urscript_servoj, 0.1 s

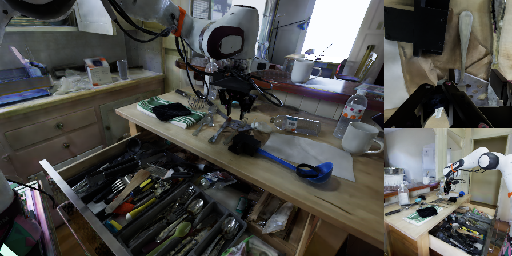R joints -10 29 -3 -87 6 123 -29, 715 -139 100, 14 4 -99, -23 97 0, 45. Camera 151 -533 402, 58 66 -48, 76 -65 3
servoj([-0.1732, 0.5027, -0.0493, -1.5173, 0.1073, 2.1527, -0.5073])
rq_move(117)

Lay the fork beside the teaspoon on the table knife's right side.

servoj([-0.1696, 0.4719, -0.0575, -1.4916, 0.0863, 2.0779, -0.4966])
rq_move(1)
